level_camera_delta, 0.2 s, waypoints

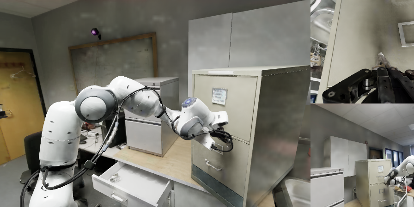R 361 403 706, 66 72 23, -35 2 94, 0. Camera 806, -1 24 97, 100 4 0

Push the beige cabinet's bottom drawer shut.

R460500490499500502501
